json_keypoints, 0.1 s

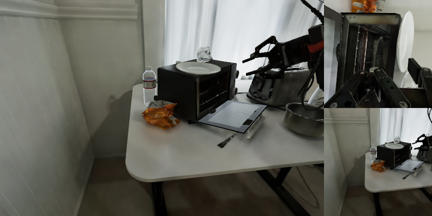R 499 281 240, 53 72 -45, 29 35 89, 39. Camera 18 666 366, 87 -16 -46, -18 -98 1
{"arm": {"points": [436.2, 194.1, 294.4, 490.8, 270.4, 214.0, 507.6, 290.9, 266.4]}}

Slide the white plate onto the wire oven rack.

{"arm": {"points": [449.3, 216.3, 276.9, 513.0, 296.3, 207.6, 525.9, 312.3, 262.9]}}
